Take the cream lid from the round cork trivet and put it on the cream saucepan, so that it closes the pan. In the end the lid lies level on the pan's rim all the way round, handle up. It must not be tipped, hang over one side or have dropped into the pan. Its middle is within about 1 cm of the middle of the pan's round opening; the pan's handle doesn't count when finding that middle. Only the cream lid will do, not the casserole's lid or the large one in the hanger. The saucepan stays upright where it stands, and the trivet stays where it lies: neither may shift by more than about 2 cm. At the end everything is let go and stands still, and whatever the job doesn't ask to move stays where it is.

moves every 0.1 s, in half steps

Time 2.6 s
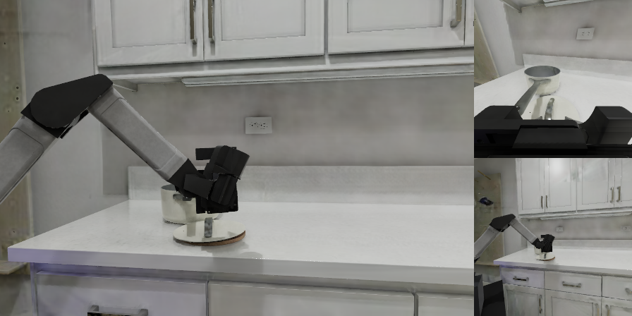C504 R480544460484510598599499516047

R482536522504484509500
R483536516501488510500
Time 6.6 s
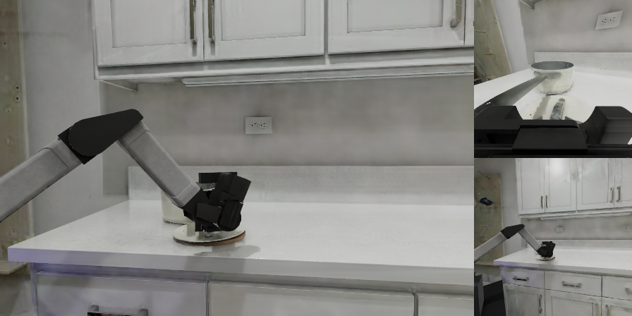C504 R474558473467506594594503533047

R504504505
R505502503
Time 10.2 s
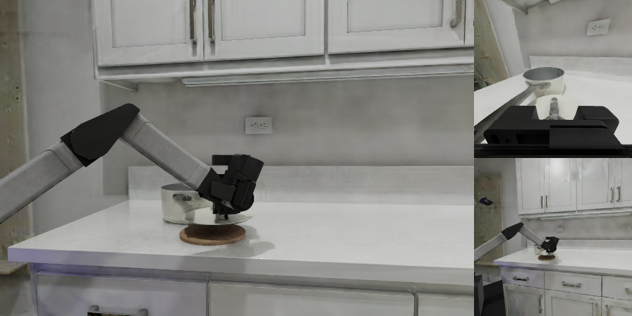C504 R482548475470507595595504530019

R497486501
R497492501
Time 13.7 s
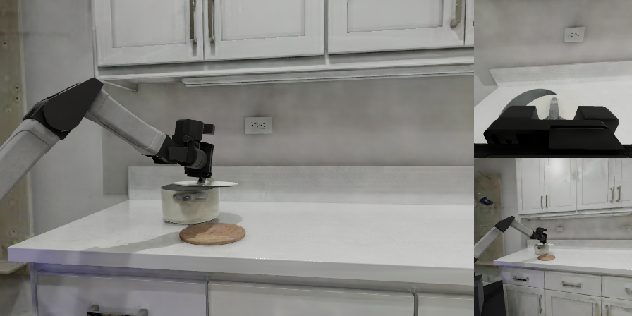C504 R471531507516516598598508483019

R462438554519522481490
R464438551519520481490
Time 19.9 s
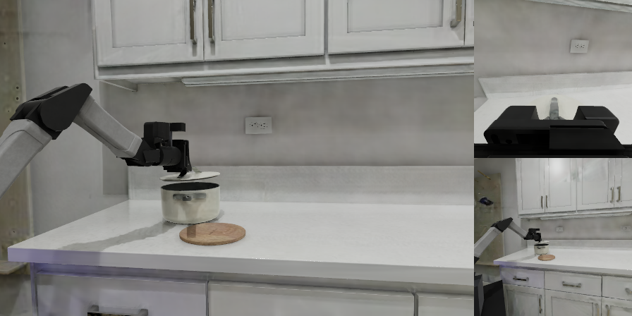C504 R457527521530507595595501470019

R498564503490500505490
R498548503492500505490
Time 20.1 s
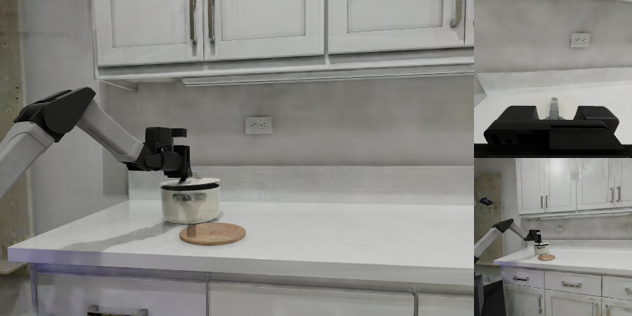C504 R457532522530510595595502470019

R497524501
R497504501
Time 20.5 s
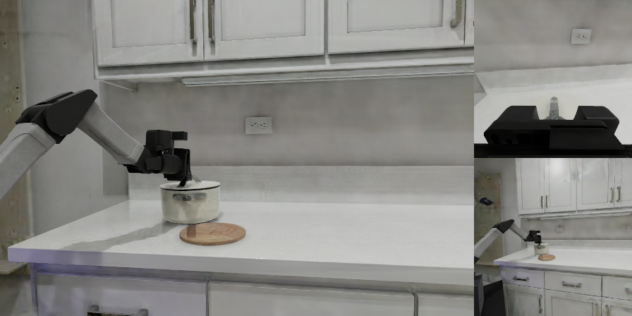C504 R457534522530511595595502470019

hold
hold
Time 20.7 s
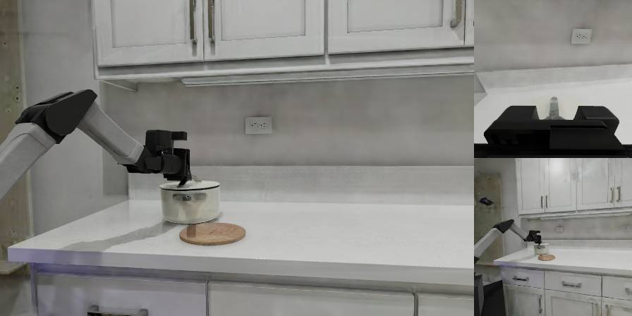C504 R456534522530511595595502470019

hold
R502506497
R504512498
R504512498
R504510498
R504510498497500501532
R504510498497500501532
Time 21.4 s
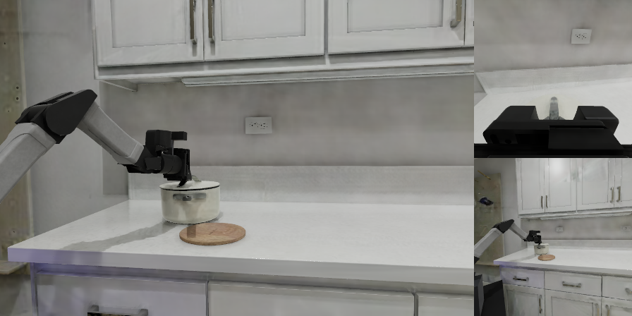C504 R457533522530510595595502470030

R504510498497500501530
R500522496493500503509
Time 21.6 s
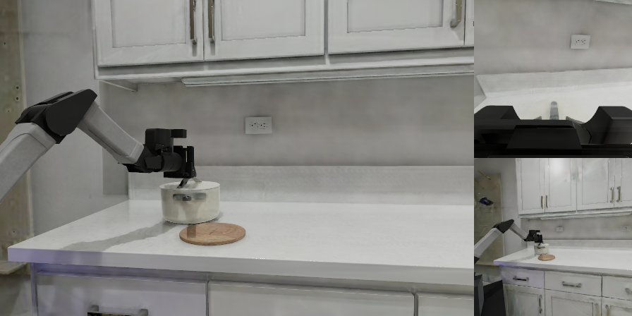C504 R457530523530507595595501470051

R500532493491500504500
R500534493490500505500
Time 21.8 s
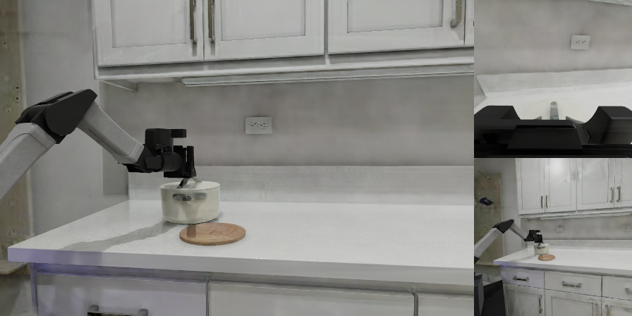C504 R457530523530506595595501470051

R500532493490500505500
R497520486490500505524
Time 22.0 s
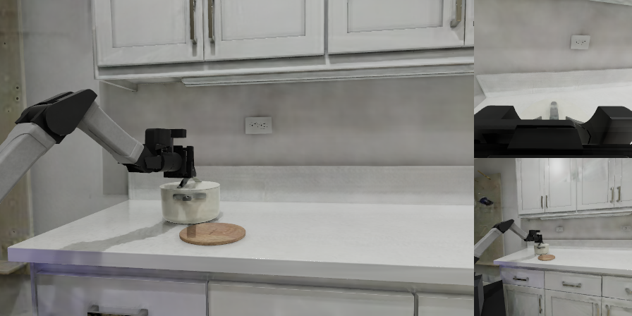C504 R457531523530507595595501470055

R494508480490500505524
R489482465492500505515
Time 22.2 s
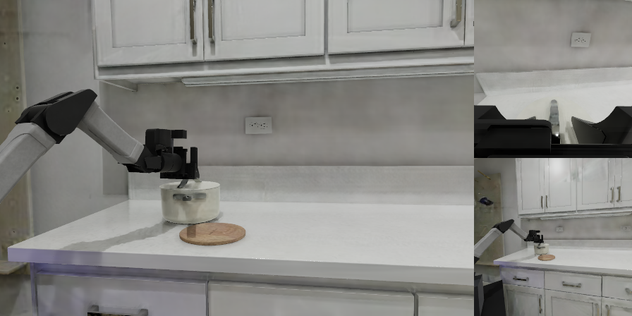C504 R457532522530509595595501470075

R482458449495498504500
R474430428
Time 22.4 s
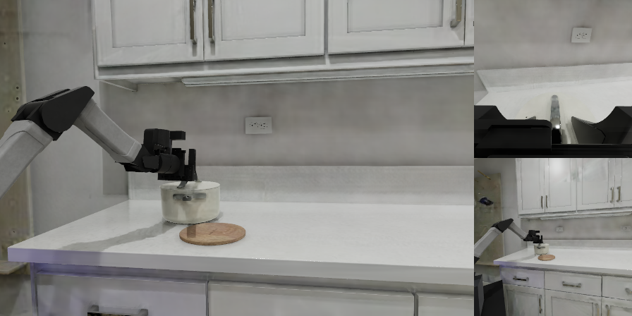C504 R455533519530513595595502470075

R471406417
R480414429
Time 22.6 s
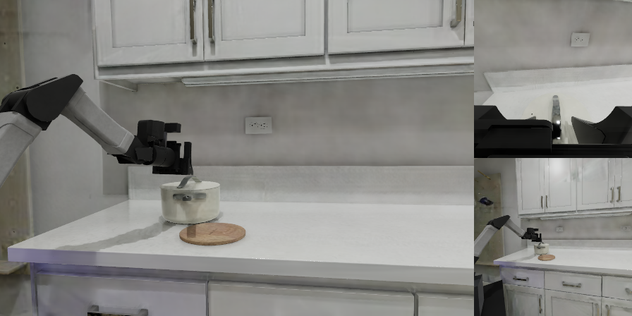C504 R452526513530512595595502470075

R488440448
R493476463
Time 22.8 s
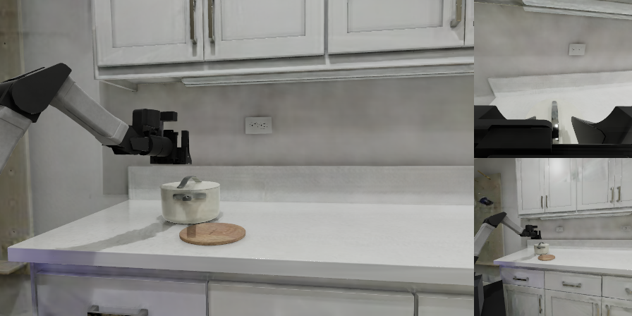C504 R452519511530508595595501470075

R489504468493498503500
R491508469493500503500
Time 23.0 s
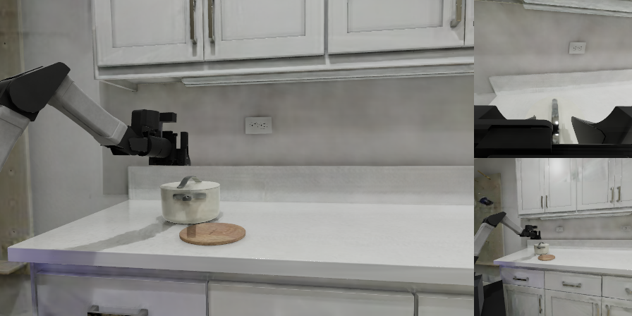C504 R452521509530510595595502470075

R493494470
R495482474
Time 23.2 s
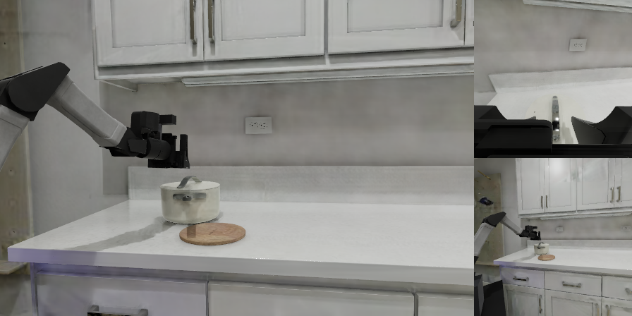C504 R451522509530512595595502470075

R498476477
R499480478
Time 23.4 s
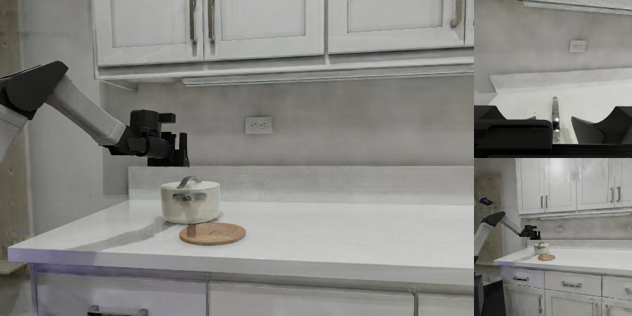C504 R451521508530511595595502470075

R498484480
R498488480
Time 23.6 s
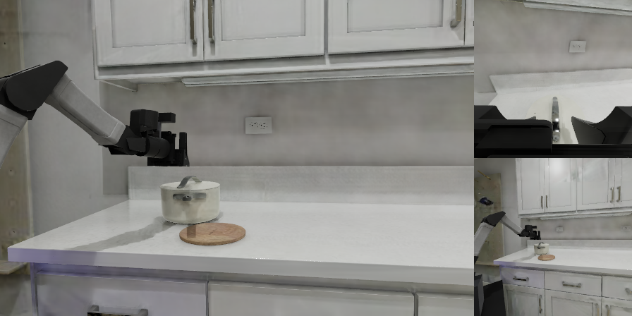C504 R451521508530511595595502470075

R498488480
R501488484
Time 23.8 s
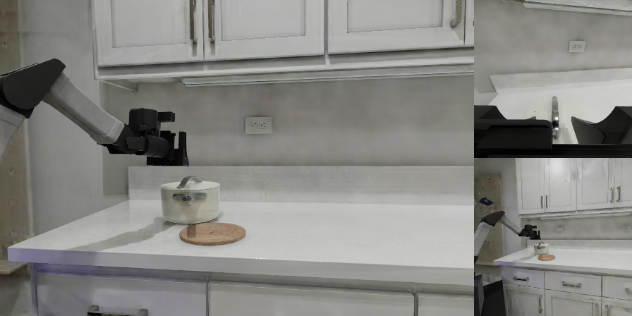C504 R451520507530511595595502469075

R501490491
R498500496
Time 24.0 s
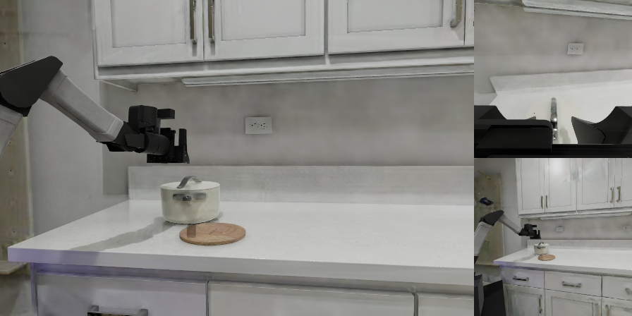C504 R451518506531510595595501469075

R496508500
R496510500
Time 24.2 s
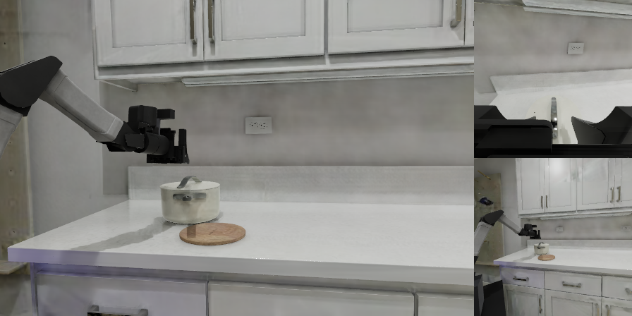C504 R451519506530511595595502469075

R497506501
hold
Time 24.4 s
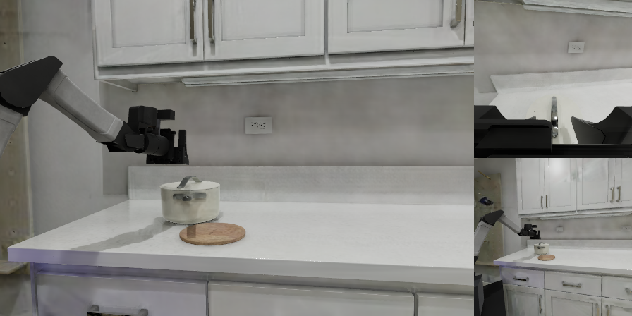C504 R451519506530511595595502470075

hold
hold
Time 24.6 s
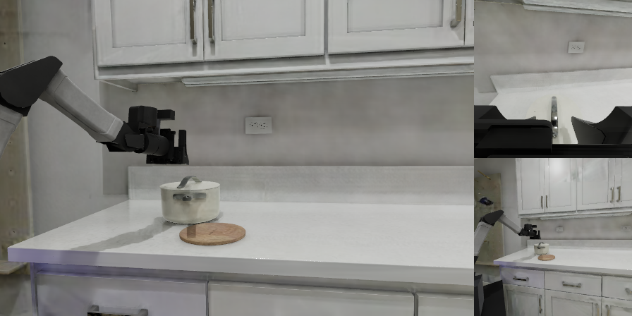C504 R451519506530511595595502470075

hold
hold
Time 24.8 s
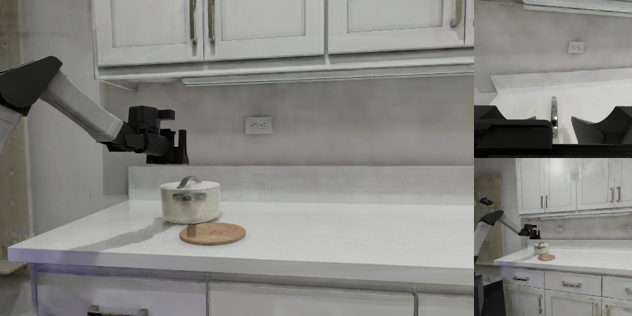C504 R451519506530511595595502470075

hold
hold
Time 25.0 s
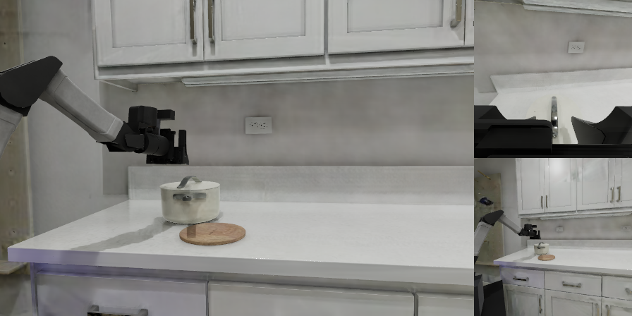C504 R451519506530511595595502470075

hold
hold
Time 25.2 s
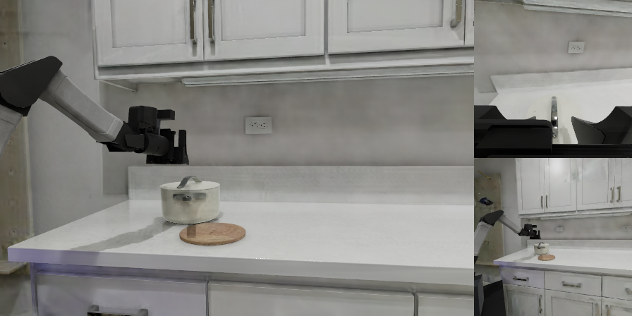C504 R451519506530511595595502470075

hold
hold
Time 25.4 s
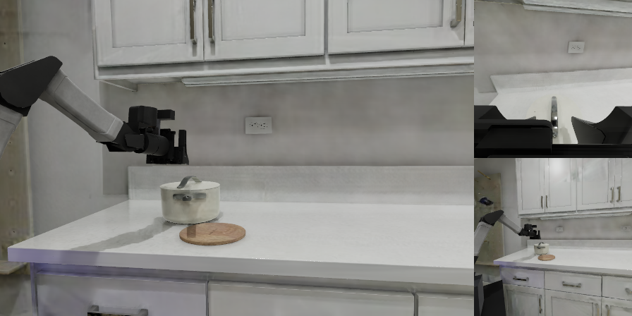C504 R451519506530511595595502470075

done
